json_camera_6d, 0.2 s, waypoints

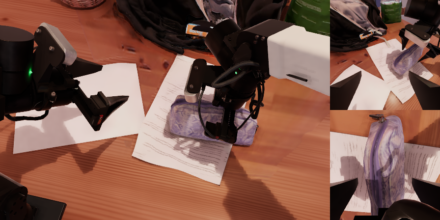R 110 16 646, -16 47 87, -24 84 -50, 88. L -100 -47 541, 70 -14 70, 60 65 -46, 88. Camera 625, 0 -50 -87
{"right": {"position": [0.110, 0.016, 0.646], "rotation": [0.958, 0.285, 0.020, -0.238, 0.835, -0.496], "gripper": 0.088}, "left": {"position": [-0.100, -0.047, 0.541], "rotation": [0.393, -0.743, -0.542, 0.600, 0.654, -0.461], "gripper": 0.088}}

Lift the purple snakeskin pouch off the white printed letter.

{"right": {"position": [0.107, 0.022, 0.660], "rotation": [0.957, 0.289, 0.023, -0.242, 0.839, -0.488], "gripper": 0.088}, "left": {"position": [-0.100, -0.047, 0.541], "rotation": [0.393, -0.743, -0.542, 0.600, 0.654, -0.460], "gripper": 0.088}}
